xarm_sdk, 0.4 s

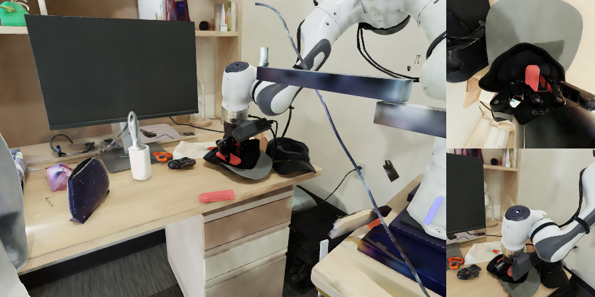R 604 115 48, 22 -19 -96, 11 98 -16, 46. Camera -75 752 446, 70 -61 -37, -65 -76 0
arm.set_servo_cartesian([603.9, 114.6, 48.4, -170.3, 13.6, 175.9])
arm.set_gripper_position(449)

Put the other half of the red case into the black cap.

arm.set_servo_cartesian([595.7, 120.8, 74.6, -170.4, 13.2, 176.3])
arm.set_gripper_position(451)
